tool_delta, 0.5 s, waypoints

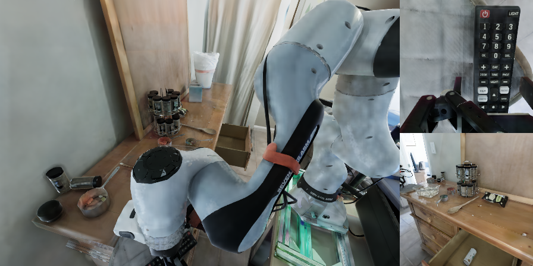R -54 507 169, -1 100 0, 65 1 -76, 72. Camera 817, 3 55 84, 100 -6 0

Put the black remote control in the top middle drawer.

R502499500500500500499
